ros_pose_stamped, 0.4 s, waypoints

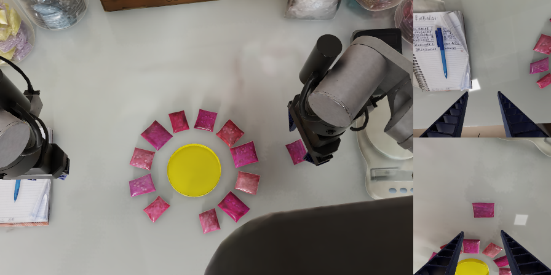R 344 -171 78, 0 0 -100, -97 -25 0, 61. L 330 312 122, 0 0 -100, -11 -99 0, 51. Camera 132 44 919, 28 -4 -96, -13 -99 0
right_pose: {position: {x: 0.3436, y: -0.1711, z: 0.0778}, orientation: {x: 0.789, y: -0.614, z: -0.001, w: 0.001}}
right_gripper: {position: 0.0611}
left_pose: {position: {x: 0.3304, y: 0.3122, z: 0.1220}, orientation: {x: 0.999, y: -0.054, z: 0.001, w: 0.000}}
left_gripper: {position: 0.0506}

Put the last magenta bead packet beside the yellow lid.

right_pose: {position: {x: 0.3422, y: -0.1789, z: 0.0781}, orientation: {x: 0.790, y: -0.613, z: -0.001, w: -0.001}}
right_gripper: {position: 0.0619}
left_pose: {position: {x: 0.3303, y: 0.3120, z: 0.1220}, orientation: {x: 0.999, y: -0.054, z: 0.002, w: 0.000}}
left_gripper: {position: 0.0517}
